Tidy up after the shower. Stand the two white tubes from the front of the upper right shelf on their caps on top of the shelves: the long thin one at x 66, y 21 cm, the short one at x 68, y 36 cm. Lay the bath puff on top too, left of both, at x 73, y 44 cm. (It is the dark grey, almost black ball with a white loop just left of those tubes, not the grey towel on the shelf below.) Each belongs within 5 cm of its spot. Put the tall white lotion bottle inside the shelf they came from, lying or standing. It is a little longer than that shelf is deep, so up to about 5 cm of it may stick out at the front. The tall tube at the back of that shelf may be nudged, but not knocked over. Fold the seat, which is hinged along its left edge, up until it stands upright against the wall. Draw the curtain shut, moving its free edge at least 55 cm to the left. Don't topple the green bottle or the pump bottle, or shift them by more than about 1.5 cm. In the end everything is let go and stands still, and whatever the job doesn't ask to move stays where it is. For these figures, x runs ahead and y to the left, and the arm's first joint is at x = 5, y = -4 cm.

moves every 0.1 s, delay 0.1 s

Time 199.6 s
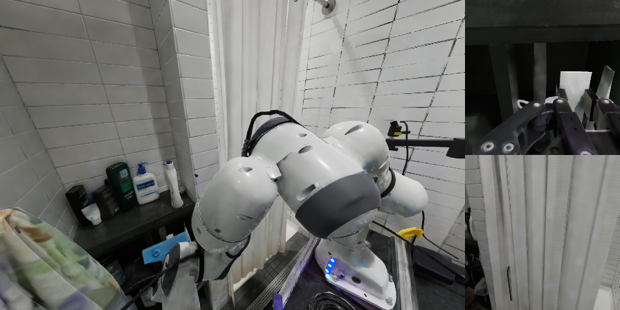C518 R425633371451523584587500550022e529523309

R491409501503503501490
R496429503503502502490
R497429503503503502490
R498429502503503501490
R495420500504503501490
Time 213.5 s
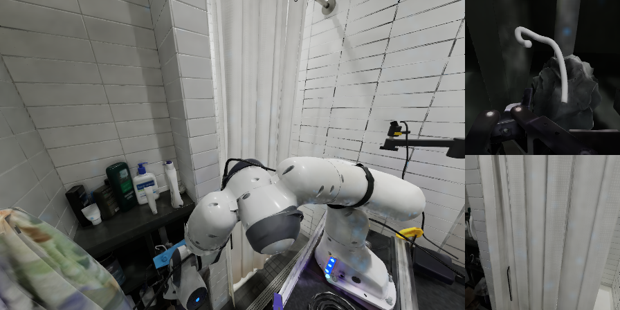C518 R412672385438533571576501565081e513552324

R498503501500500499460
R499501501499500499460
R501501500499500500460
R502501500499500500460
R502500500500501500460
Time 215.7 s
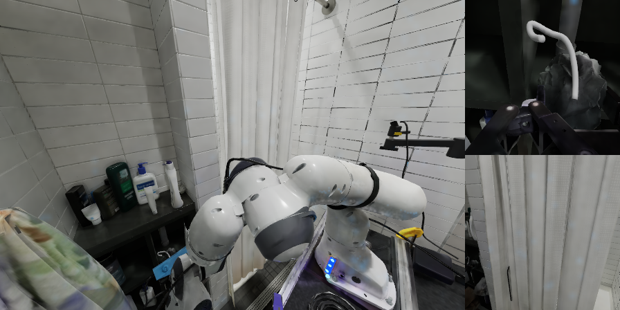C518 R418672374438535571575498566061e516547318

R519451474499500503490
R509434477499500503490
R498418483499500503490
R492409487499500501490
R497429494e520442510
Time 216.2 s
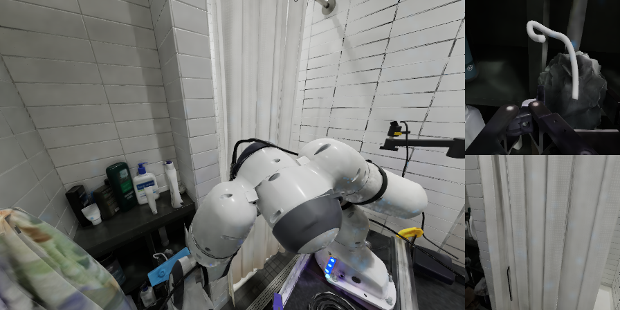C518 R420657364437534570574499568061e522535313

R498431494499500500490
R498432493
R494426491499499499490
R490418490500498499490
R490414489
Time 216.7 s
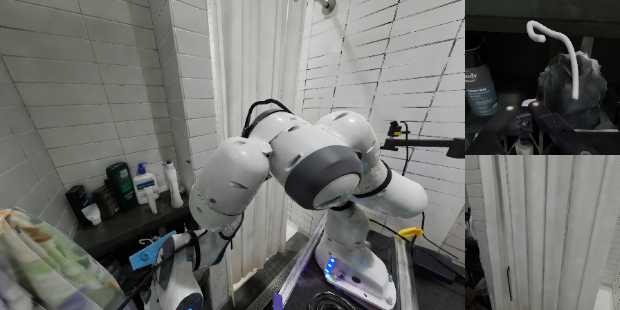C518 R414632360436533569573500568061e528518316

R491415488
R492417487498498499490
R492419486498497499490
R485428495498497499490
R478437503
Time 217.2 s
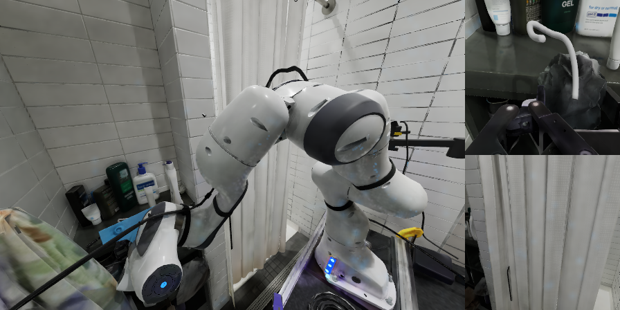C518 R407602355434533568572499570061e536504322

R471462516
R466484525
R470499525e481514512
R467509527e475522510
R464514525
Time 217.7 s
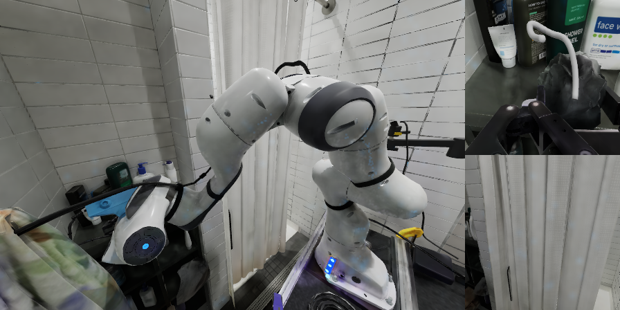C518 R398590362435535567571500570061e536502327

R465513520
R466513517
R469512514
R471510511
R475508509
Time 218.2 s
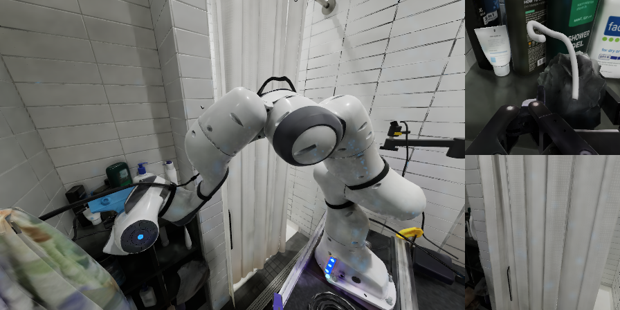C518 R390595371435535567572499570061e529509330

R478507507
R483507504
R486508501
R489509499
R491507498
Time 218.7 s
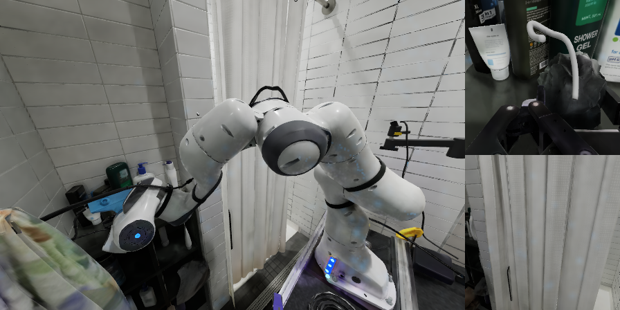C518 R385598374435534567571499570061e525513331

R492508497
R493508497
R493507498
R493505498
R493502498
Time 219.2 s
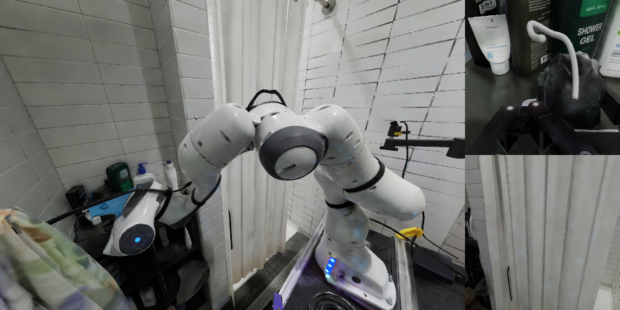C518 R385600374435534567571498570061e524515331

R494502498
R494502498
R495502498
R496502498
R498502499
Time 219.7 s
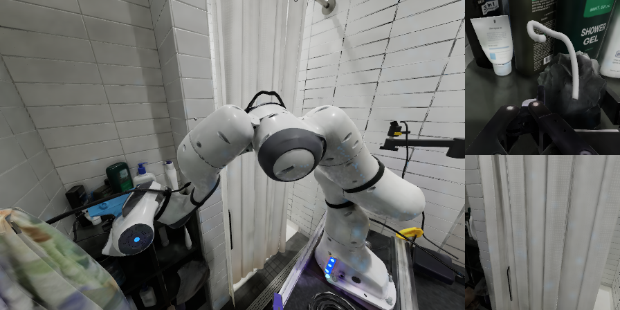C518 R383601374434534567571499571061e524516331

R499502499
hold
hold
hold
hold
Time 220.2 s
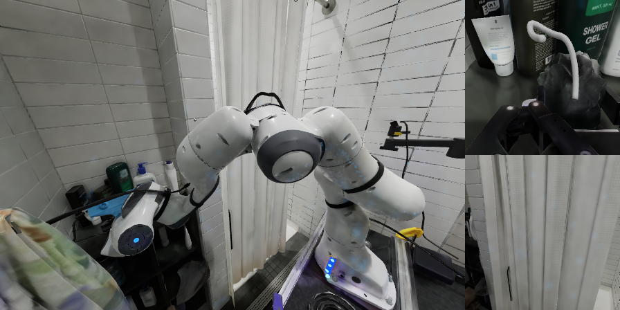C518 R383601374434534567571500571061e523516331

R501500500500499500525
R501500500500499500525
R501500500501500500525
R501499501501500500518
R501497501501500500509
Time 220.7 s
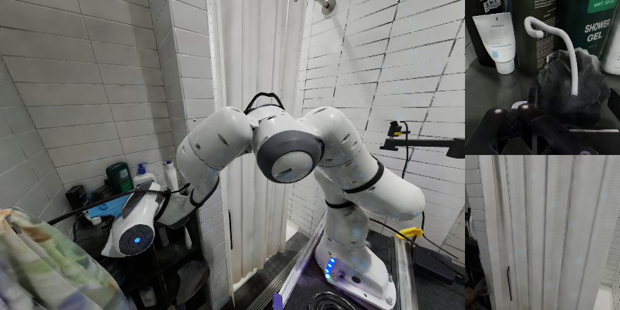C518 R383602373433535566570500571080e523517331

R501496501
R501496501
R501496501
R501496501
R501496501
R501496501
R501496501
R501497501
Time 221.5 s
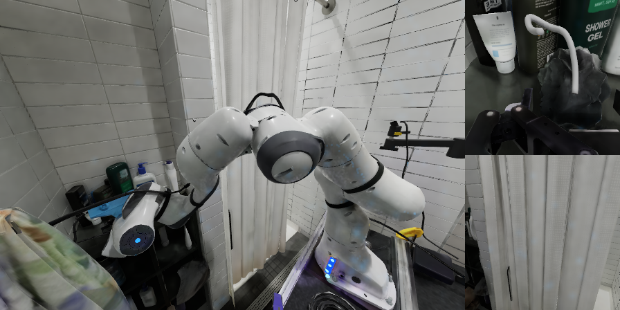C518 R383602373433535566570500571085e523517331

R511498491
R522499480
R532500470
R540500464
R545495464499503499500
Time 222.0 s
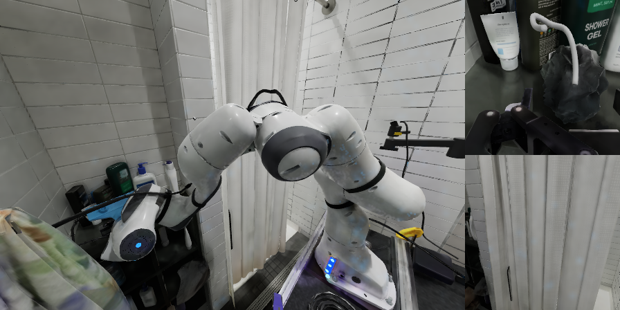C518 R386601369433534566570500572085e525514329

R548490468499504499500
R541490478499504498500
R542478488497508497500
R543467494495513496500
R543452503494517495500
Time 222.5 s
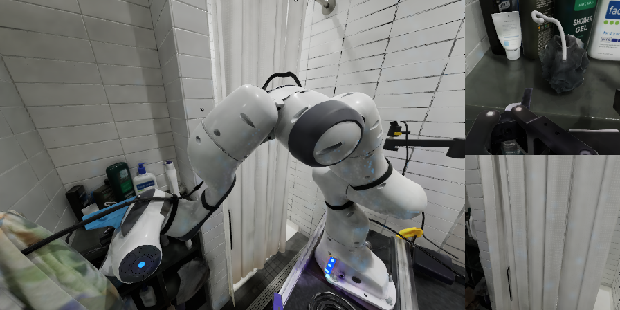C518 R397596359435533569573501568085e534505325

R542442508493518493500
R541439514493519492500
R541440517492520492500
R542451521492522492500
R541461522492523492500
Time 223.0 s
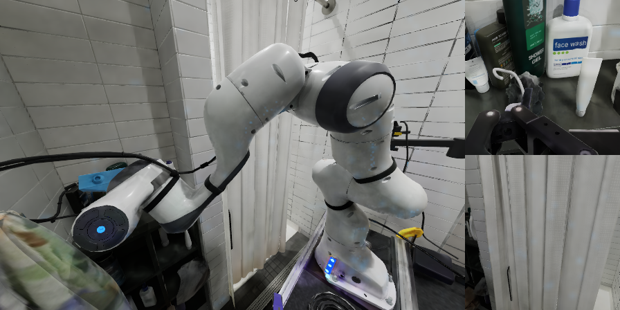C518 R409573364455539580588503548085e544495329

R536477522493522493494
R530490519495519494494
R524499517495516495500
R515505511496511495500
R511505509496509496500
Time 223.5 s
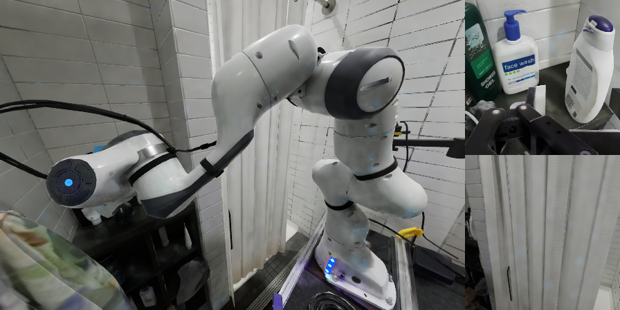C518 R421562374477545586597503524079e548491332

R509504507497508496500
R508504506497508496500
R507505505497507496500
R505505505497507496500
R504506504497506496500
